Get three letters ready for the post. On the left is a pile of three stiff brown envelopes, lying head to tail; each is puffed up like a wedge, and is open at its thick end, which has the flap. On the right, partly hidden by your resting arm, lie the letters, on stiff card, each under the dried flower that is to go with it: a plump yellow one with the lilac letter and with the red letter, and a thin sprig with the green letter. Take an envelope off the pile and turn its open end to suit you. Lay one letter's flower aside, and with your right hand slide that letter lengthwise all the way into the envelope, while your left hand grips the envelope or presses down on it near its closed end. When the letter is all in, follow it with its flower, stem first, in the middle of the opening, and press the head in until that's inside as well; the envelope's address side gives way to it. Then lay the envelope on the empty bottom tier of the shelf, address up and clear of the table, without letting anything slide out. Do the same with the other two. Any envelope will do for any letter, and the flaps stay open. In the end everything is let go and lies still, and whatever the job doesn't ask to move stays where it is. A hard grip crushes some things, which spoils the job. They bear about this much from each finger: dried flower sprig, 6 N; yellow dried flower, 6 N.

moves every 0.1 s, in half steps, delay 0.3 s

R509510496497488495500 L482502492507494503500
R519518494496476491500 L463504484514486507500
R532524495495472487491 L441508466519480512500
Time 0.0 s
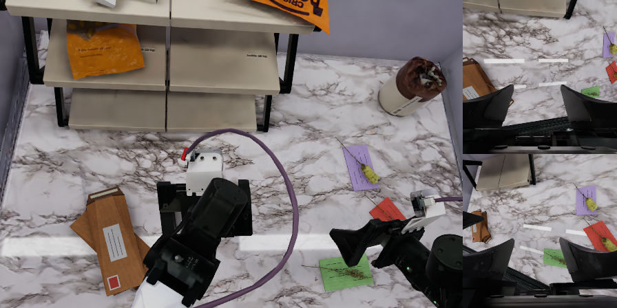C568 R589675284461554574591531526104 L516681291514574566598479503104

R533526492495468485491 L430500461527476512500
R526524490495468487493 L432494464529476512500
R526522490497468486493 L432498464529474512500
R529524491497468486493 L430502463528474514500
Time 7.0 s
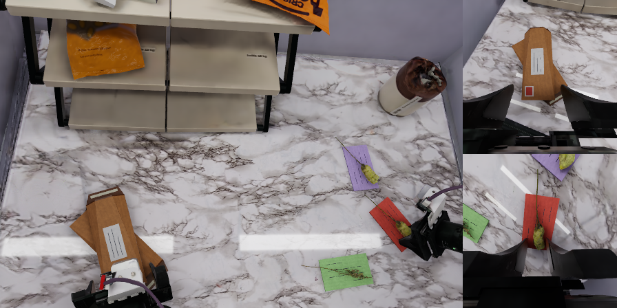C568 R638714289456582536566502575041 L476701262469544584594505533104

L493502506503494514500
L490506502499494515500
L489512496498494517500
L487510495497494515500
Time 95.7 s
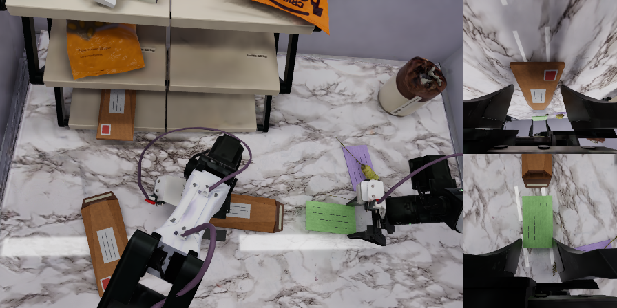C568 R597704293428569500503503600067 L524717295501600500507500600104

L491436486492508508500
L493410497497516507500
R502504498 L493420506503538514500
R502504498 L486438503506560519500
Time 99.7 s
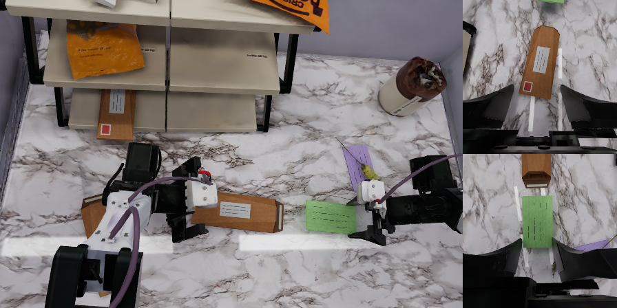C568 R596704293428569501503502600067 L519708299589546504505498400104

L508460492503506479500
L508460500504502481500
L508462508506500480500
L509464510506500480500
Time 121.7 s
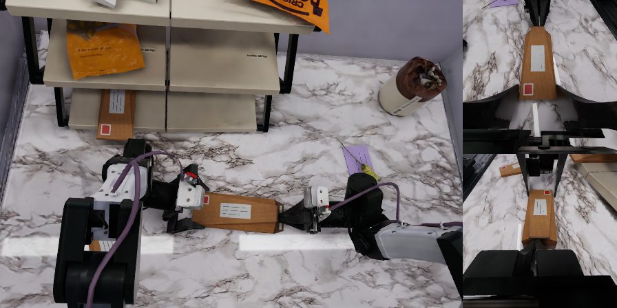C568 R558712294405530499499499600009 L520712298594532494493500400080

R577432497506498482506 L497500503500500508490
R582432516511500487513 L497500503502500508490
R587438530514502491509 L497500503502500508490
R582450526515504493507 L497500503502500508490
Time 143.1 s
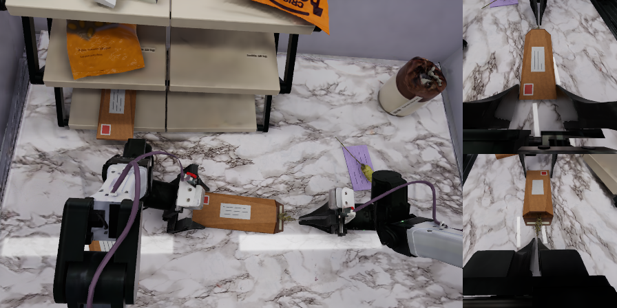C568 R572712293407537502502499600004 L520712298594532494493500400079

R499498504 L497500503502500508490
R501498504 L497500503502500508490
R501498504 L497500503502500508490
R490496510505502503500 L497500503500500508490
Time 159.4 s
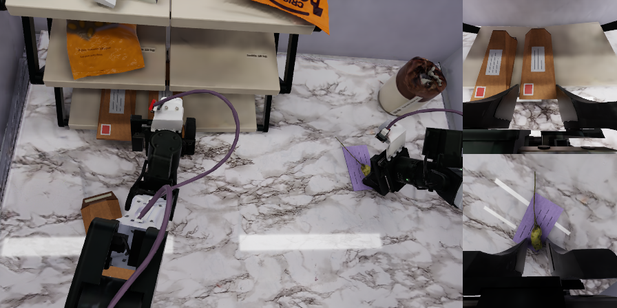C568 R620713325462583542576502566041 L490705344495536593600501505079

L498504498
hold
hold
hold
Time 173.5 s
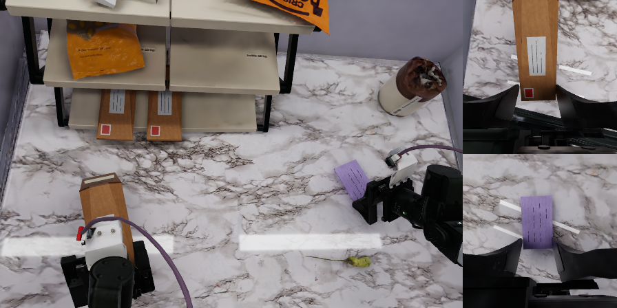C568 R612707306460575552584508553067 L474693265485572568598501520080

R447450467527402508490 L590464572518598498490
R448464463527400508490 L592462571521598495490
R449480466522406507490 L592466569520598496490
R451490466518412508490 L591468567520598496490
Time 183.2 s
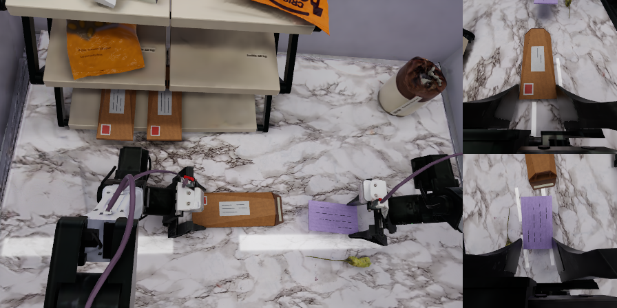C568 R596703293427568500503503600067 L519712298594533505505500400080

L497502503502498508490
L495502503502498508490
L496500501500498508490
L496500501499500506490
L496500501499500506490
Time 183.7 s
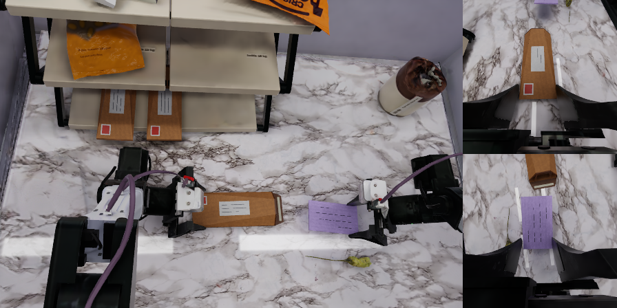C568 R596703293427568500503503600067 L519712298594533505505500400080

hold
hold
hold
hold
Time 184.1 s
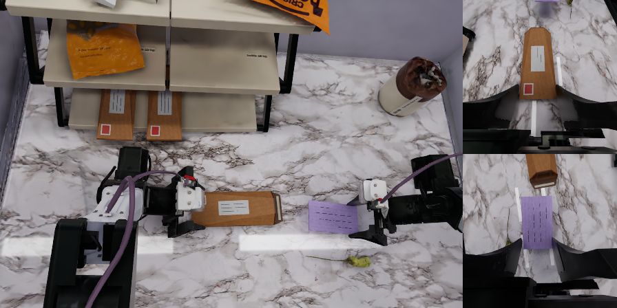C568 R596703293427568500503503600067 L518712298594535505506500400080

hold
hold
hold
hold
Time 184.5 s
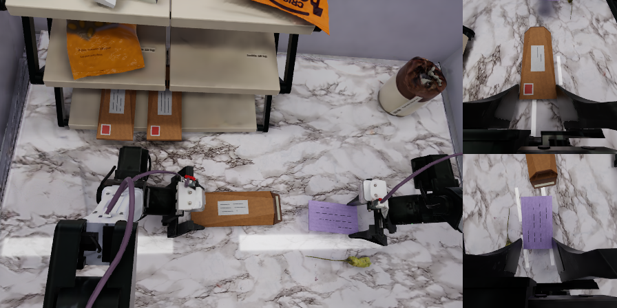C568 R596703293427568500503503600067 L518713298593536505506500400080

hold
R488508511501496496490
R478516521500492490490
R459526538500486484490
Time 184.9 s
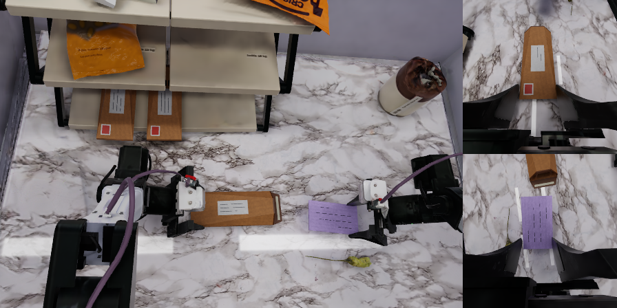C568 R596703293427568500503503600067 L518713298593537505506500400080

R450538540498484482490
R458542530494486483490
R466538522495492487490
R471530519497496488490
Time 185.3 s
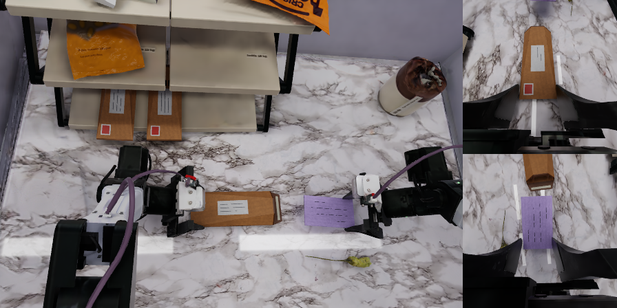C568 R591703298430571497497500600067 L518713298593537505506500400080

R470526513498496492490
R470524513498498492490
R476524512
R479522509499500496490
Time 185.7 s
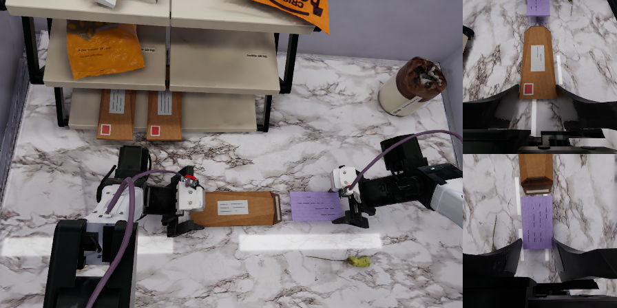C568 R587707301434575493492502600067 L518713298593537505506500400080

R480522504
R480522501499498496490
R477524499
R479524499
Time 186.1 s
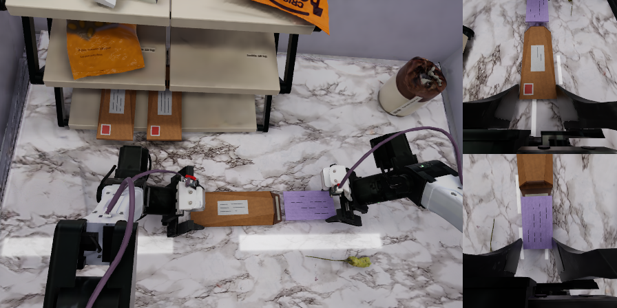C568 R584708302435576493491502600067 L518713298593537505506500400080

R486522501
R490520502
R495520503
R494520501
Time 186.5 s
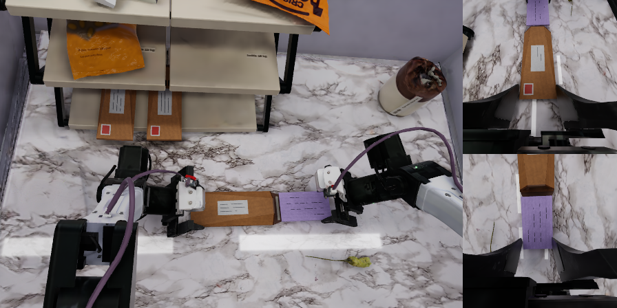C568 R582708301436576492490502600067 L518713298593537505506500400080

R494520501
R494520501
R494516499
R496510499
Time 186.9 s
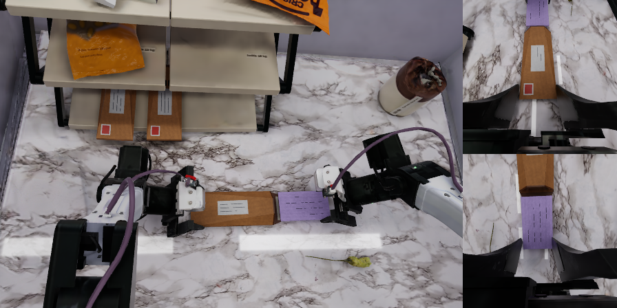C568 R581709302436576493491502600067 L518713298593537505506500400080

hold
hold
hold
hold
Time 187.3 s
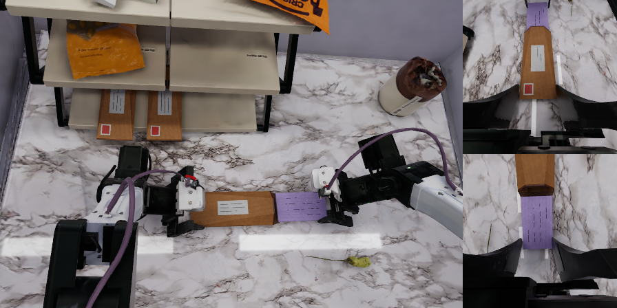C568 R581711302437577492491502600067 L518713298593537505506500400080

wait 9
R498504498
R492508502
R490510502
R484510502
R482512500
R484512502
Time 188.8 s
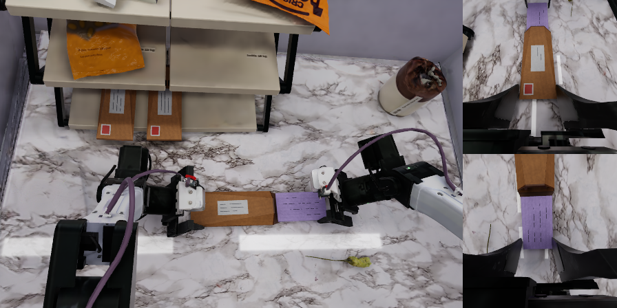C568 R580711302437577492491502600067 L518713298593537505506500400080

R484510502
R482510502
R484510502
R482510500
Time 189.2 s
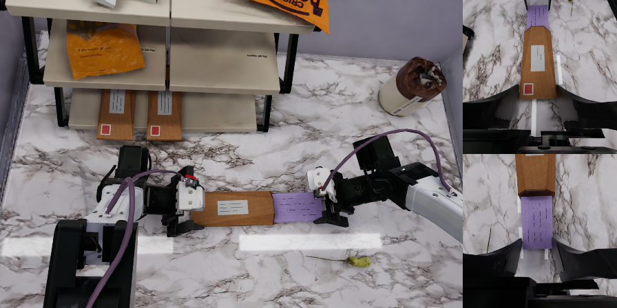C568 R578712301436577492490502599067 L518713298593537505506500400080

R482510500
R484508502
R484508502
R482508502
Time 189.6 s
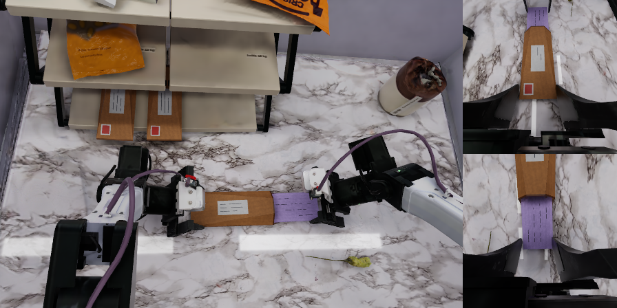C568 R575712301436577492490502599067 L518713298593537505506500400080

R484508504
R482508504
R480508504
R482508504
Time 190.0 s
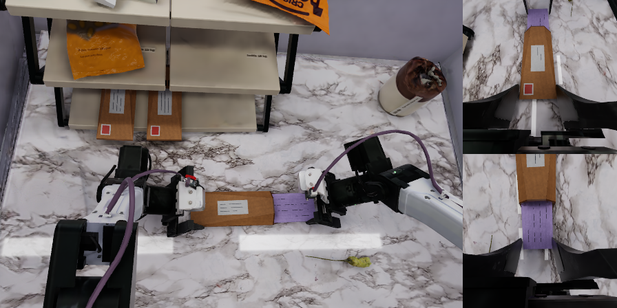C568 R573712301436576492490502599067 L518713298593537505506500400080

R480506504
R481506506500502498490
R483506506
R481506506
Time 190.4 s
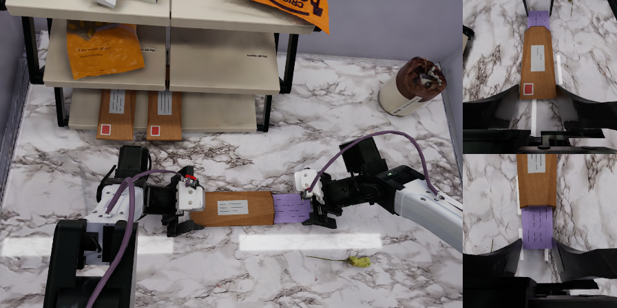C568 R571712300436576492490502599067 L518713298593537505506500400080

R479506507
R479504509
R477504507
R477504507
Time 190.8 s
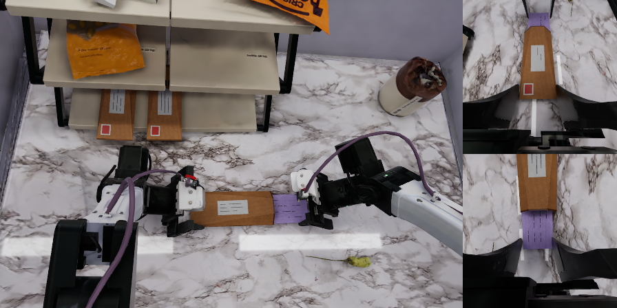C568 R569712300436576492491503600067 L518713298593537505506500400080

R479504507
R477502507500500500490
R477502507
R477502507
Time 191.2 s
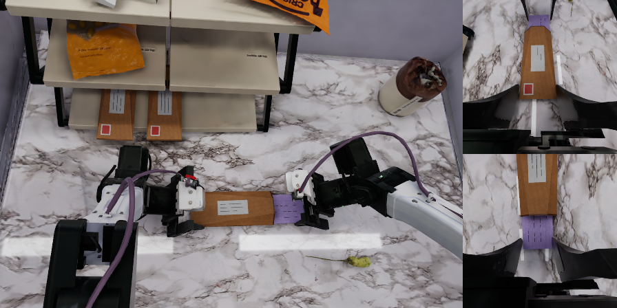C568 R567712300436576492490503600067 L518713298593537505506500400080

R475502508
R473500506
R475500506
R479500507
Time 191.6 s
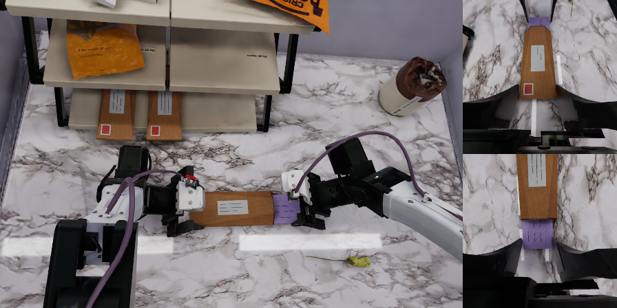C568 R565712299436576491490503599067 L518713298593537505506500400080

R485500507
R487500507
R489500507
R489500507
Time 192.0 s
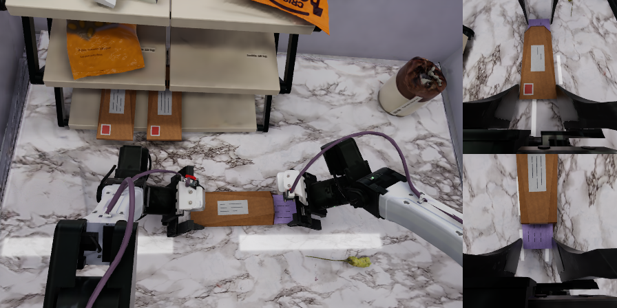C568 R563713299436576492491503600067 L518713298593537505506500400080

R492500508
R495500507
R499500504
hold
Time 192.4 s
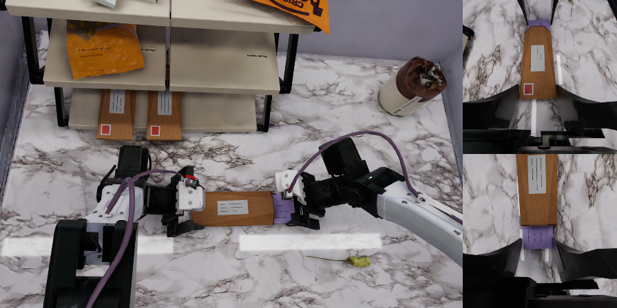C568 R562713300436576491490503599067 L518713298593537505506500400080

hold
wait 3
R500500502500500500514
R502500502500500500513
R500498502500500500512
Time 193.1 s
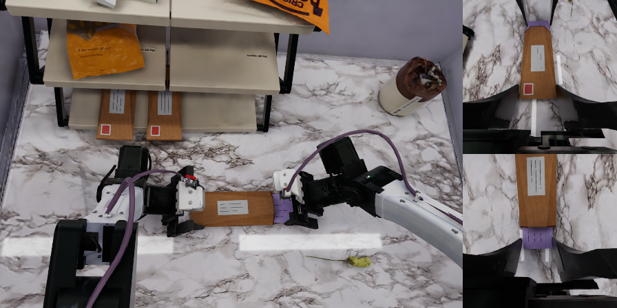C568 R561713300436576491490503599067 L518713298593537505506500400080

hold
hold
hold
R502478498500496508500
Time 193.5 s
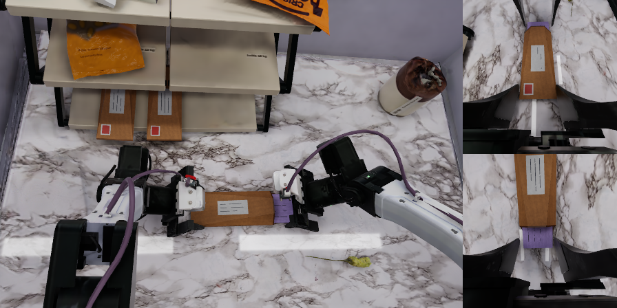C568 R561713300436577491490503599079 L518713298593537505506500400080

R503458495501494514500
R504444499503494524492
R503428503508492533492
R510430506510492543478
R516440500510490551483
R525462492505490556469
R529474491503490559480
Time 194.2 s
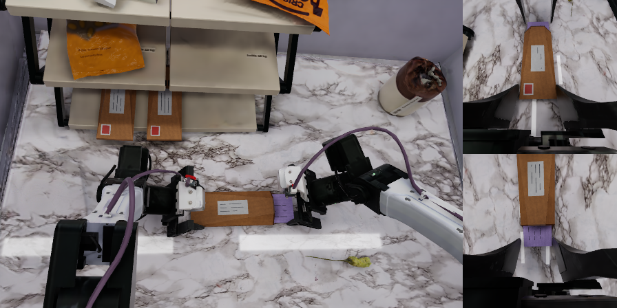C568 R563708301428569491490502599063 L518713298593537505506500400080

R529476493505490556471
R525478494506492552484
R516494496506492544477
R509512494504492534488
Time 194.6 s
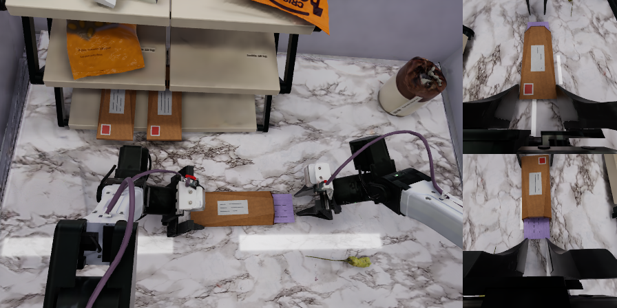C568 R569707302417555491491502600034 L518713298593537505506500400080

R500514490503494524491
R495518487502494518500
R493512485503494514500
R491514490503496514500
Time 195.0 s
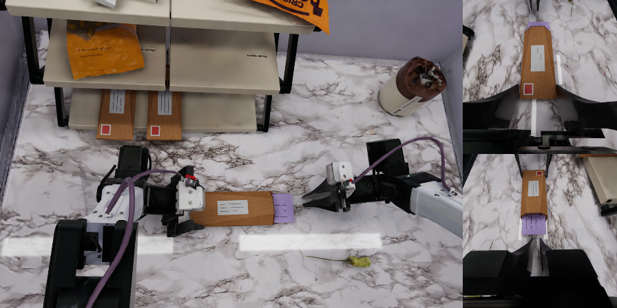C568 R572708303410543492491500600012 L518713298593537505506500400080

R495512487500496510500
R496512484500496510489
R496512484498496509489
R496514482496496509494
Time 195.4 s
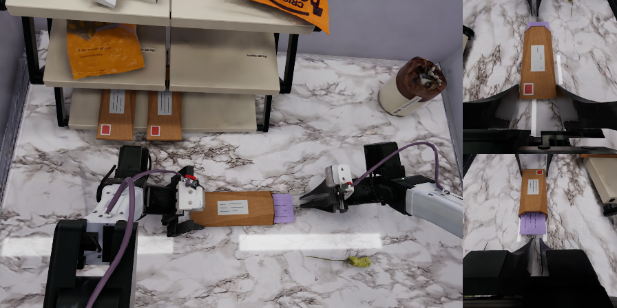C568 R572710304409541492490497599012 L518713298593537505506500400080

R495518479494496508500
R495514479494496508500
R495508479496496509500
R497506478495496507500
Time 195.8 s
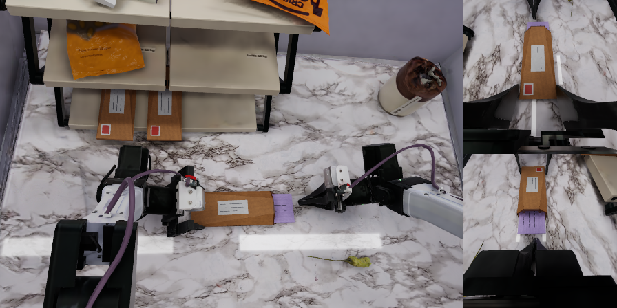C568 R571712304409541492490497599000 L518713298593537505506500400080

R497508476495496507500
R499506476493498506500
R499506476493498506500
R499506480493498504500
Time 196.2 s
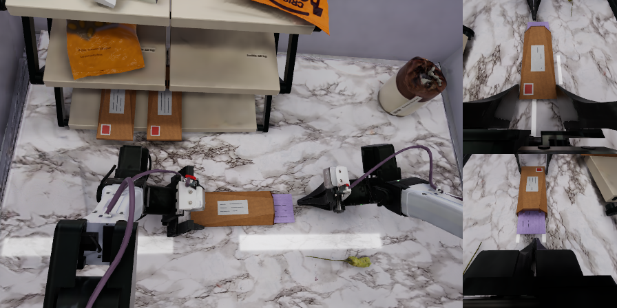C568 R571712304408539492490496599000 L518713298593537505506500400080

R501508485494498501500
R502506489
R502506491
R502506491
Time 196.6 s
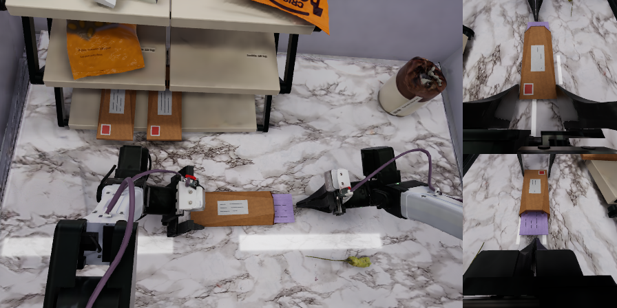C568 R571712302407536491489496599000 L518713298593537505506500400080

R503506493
R503506495
R502506498
R502506500
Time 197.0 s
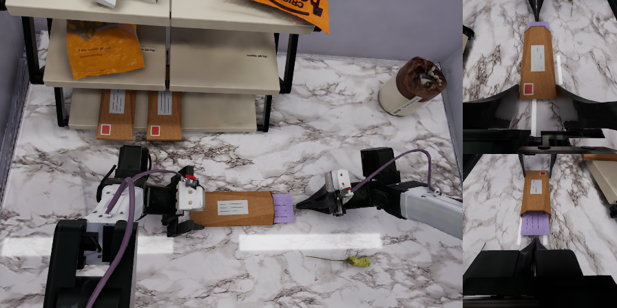C568 R571712302407536490489497599000 L518713298593537505506500400080

R502506500
R502506500
R502506500
R502506500
R493500504500502502500
R483496508499502506500
R473496506499502506500
R464494506500502508500
R458494505502500508500
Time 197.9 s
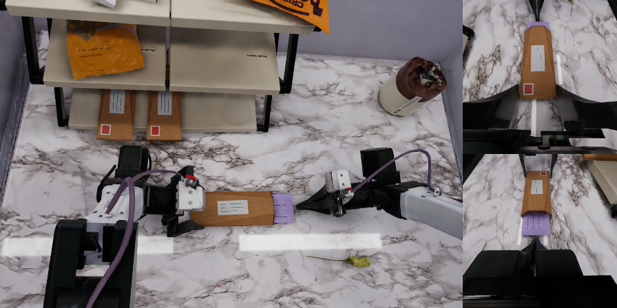C568 R570712301407535490489498599000 L518713298593537505506500400080

R456494506504502507500
R459494509504502507500
R459494509503504505500
R459494511503504505500
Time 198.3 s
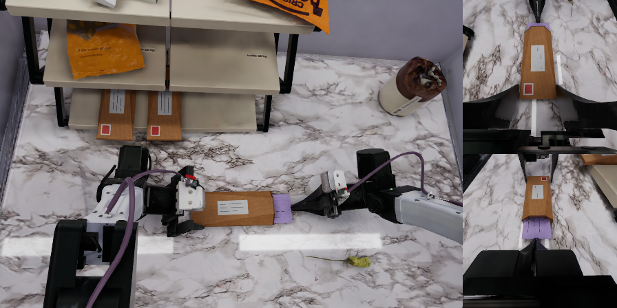C568 R566712301406531489488499599000 L518713298593537505506500400080

R459492511503504505500
R459492511503504505500
R459492511503504505500
R466494512505504505500
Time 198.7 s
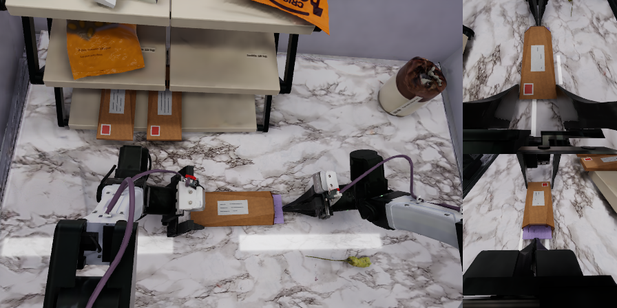C568 R561712300405528489488499599000 L518713298593537505506500400080

R467494509505504505500
R471494509503504503500
R471494509
R475496508
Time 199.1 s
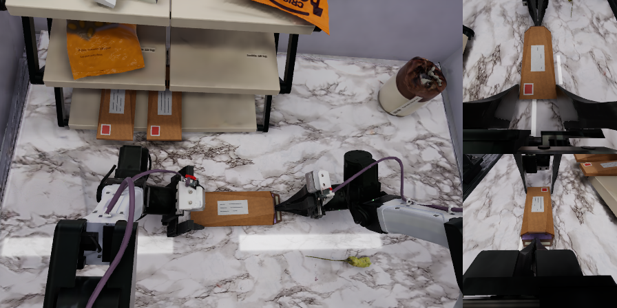C568 R557712300404526489489499599000 L518713298593537505506500400080

R477498507502502502500
R477498505
R472500502
R472500502505502503500
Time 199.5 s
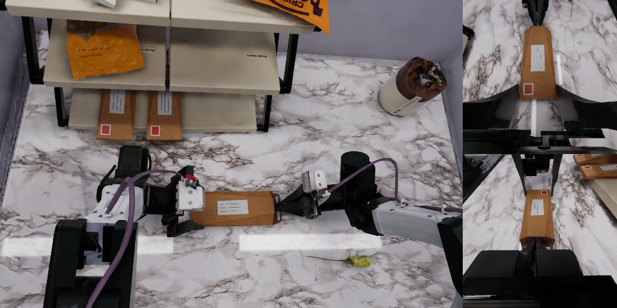C568 R554712300404525489489500599000 L518713298593537505506500400080

R476500503
R482500504
R486500503
R488500503
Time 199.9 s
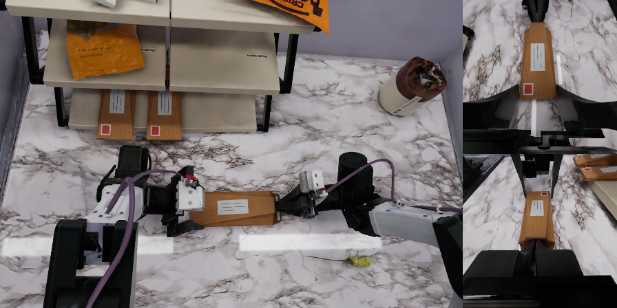C568 R552712300403523489489499599000 L518713298593537505506500400080

R488500503
R488500503
R488500503
R488500503
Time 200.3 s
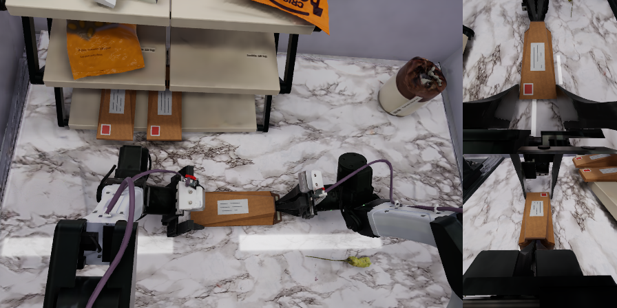C568 R552712300403523489489499599000 L518713298593537505506500400080

R490500502
R492500502
R494500501
R496500501
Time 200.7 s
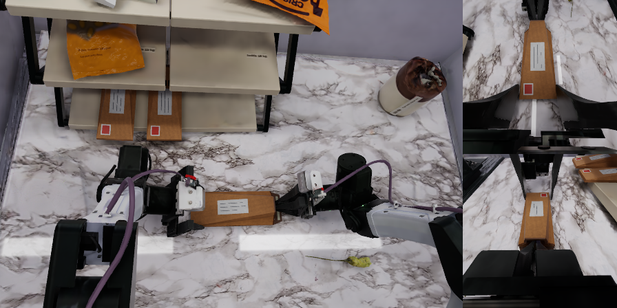C568 R551712300403523490489498599000 L518713298593537505506500400080

R496500501
R518504496498498492500
R539510489496498484500
R561504488497498478500
R582498490492500475500
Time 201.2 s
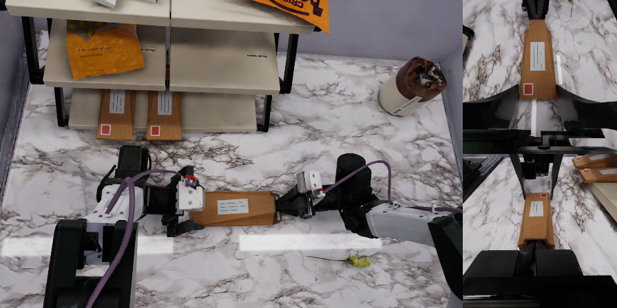C568 R551712300403523490489498599000 L518713298593537505506500400080

R591486494490502474514
R594470497492504475507
R592450500497502476509
R589432502503502479500
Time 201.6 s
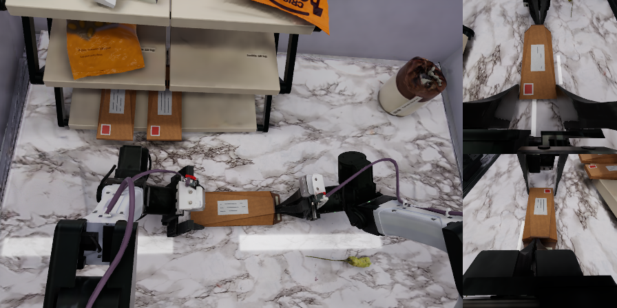C568 R558712298406531487486499599001 L518713298593537505506500400080

R589420496511502485512
R588412488521504491510
R566422491522502497507
R560440474518504500510
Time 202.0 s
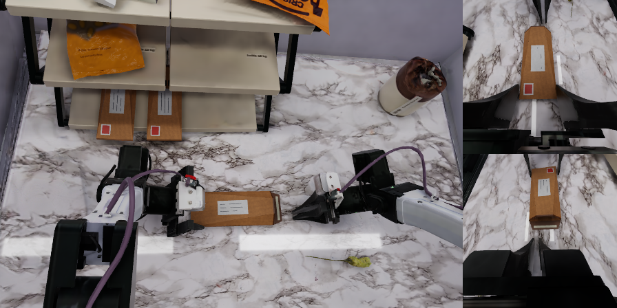C568 R570711296411544486489509599012 L518713298593537505506500400080

R558458458513504501510
R565468442508506500507
R551462464513506501500
R551458470517506502510
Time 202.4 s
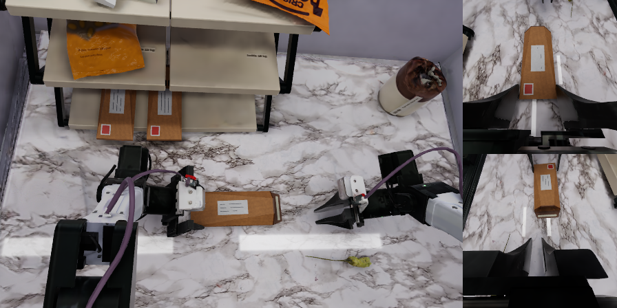C568 R580705291413548489491505599027 L518713298593537505506500400080

R552460466517504502510
R559466454513506503507
R549466464513506503500
R542466470513504503508
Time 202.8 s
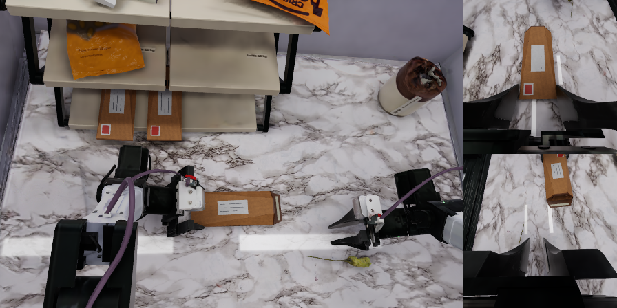C568 R587704282414551491494506600036 L518713298593537505506500400080

R537468473513504503508
R537470475513504503506
R534472480513506503500
R527470486513504503500
